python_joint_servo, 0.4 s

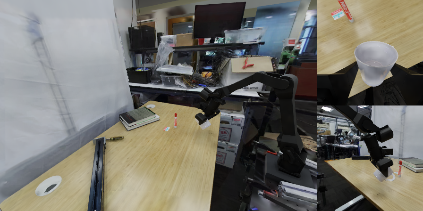R joints -15 109 73 -32 0 -1, 412 -111 94, 35 -10 -93, -25 -97 1, 68. Camera 181 636 545, 58 -71 -40, -78 -62 -4
arm.servo_j([-0.262, 1.903, 1.274, -0.564, 0.002, -0.012])
arm.gripper.move(0.068)

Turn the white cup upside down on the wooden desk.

arm.servo_j([-0.264, 1.966, 1.363, -0.668, 0.003, -0.009])
arm.gripper.move(0.064)
